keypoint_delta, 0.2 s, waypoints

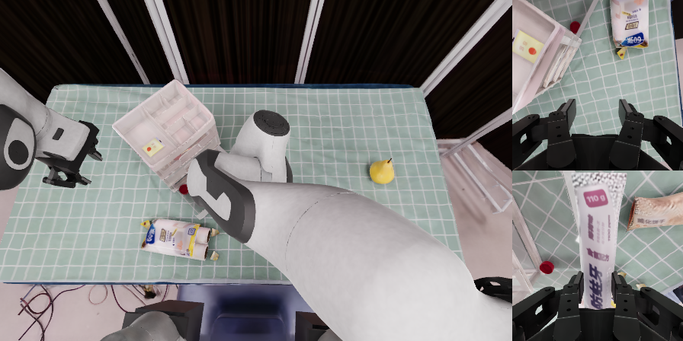R -73 729 213, -32 94 -13, 62 10 -78, 31. L -373 583 232, 0 100 0, -25 0 -97, 50. Camera 869, 1 93 36, 100 -1 0

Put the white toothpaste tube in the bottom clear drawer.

R433506544516502470481497520 L500500500
